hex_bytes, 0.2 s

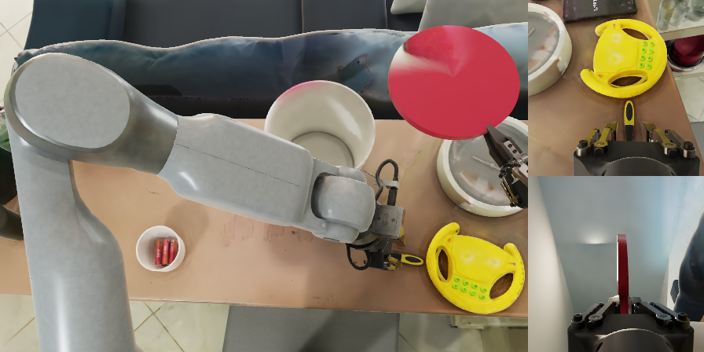R 277 633 262, -47 0 88, 0 100 0, 14. L 176 838 113, 48 87 -11, -22 0 -98, 35. Camera 876, -9 95 31, 100 9 0

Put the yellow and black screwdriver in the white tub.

800800800800800800FFF7B780086E7F680181AAED
